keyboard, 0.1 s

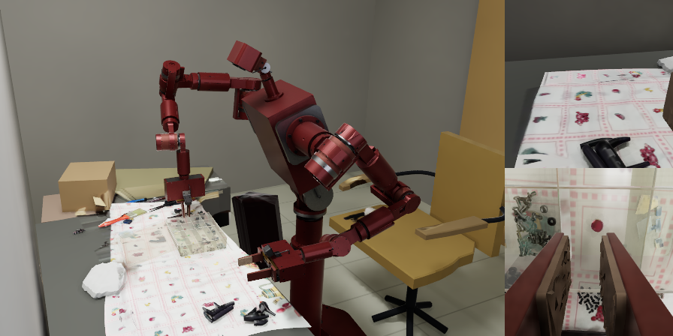R -248 797 1695, 0 100 0, -93 0 -37, 12. L -14 721 1177, -95 7 -31, -31 1 95, 74. Base. Camera 869, 0 34 94, 100 0 0

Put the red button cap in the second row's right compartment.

R> d8 f1 w15
